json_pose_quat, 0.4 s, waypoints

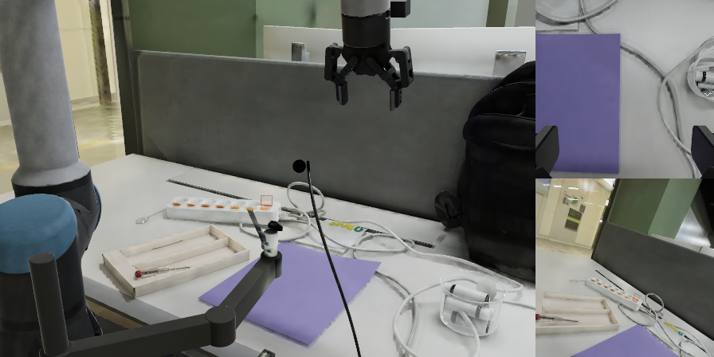R 471 -280 400, 24 0 -97, 0 -100 0, 85. Camera -352 -606 566, 79 51 -33, 54 -84 0
{"arm": {"position": [0.471, -0.280, 0.400], "rotation": [0.000, -0.993, 0.001, -0.121], "gripper": 0.085}}

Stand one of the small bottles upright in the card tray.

{"arm": {"position": [0.498, -0.339, 0.327], "rotation": [-0.081, -0.977, -0.190, -0.060]}}
